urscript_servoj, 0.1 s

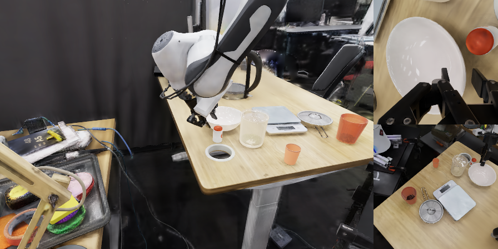R joints 12 46 -1 -94 -39 125 38, 651 16 53, -1 -55 -84, -1 84 -55, 37. Camera 207 528 411, 65 -58 -48, -67 -74 -2
servoj([0.2088, 0.8089, -0.0128, -1.6333, -0.6875, 2.1861, 0.6684])
rq_move(148)

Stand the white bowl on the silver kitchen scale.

servoj([0.1980, 0.8312, -0.0143, -1.6303, -0.6926, 2.2315, 0.6764])
rq_move(147)
